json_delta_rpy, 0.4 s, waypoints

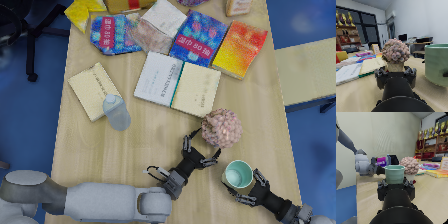R 289 -205 74, 61 78 -14, 79 -61 0, 72. L 415 -160 50, 75 -63 -19, -66 -75 -8, 89. Camera 141 -11 986, 36 0 -93, -1 -100 0

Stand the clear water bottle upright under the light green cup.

{"right": {"position": {"x": 0.1, "y": 0.1, "z": -0.1}, "grip": 0.61}, "left": {"position": {"x": -13.3, "y": 139.1, "z": 4.9}, "rotation": {"roll": -0.4, "pitch": 2.1, "yaw": 3.7}, "grip": 1.00}}
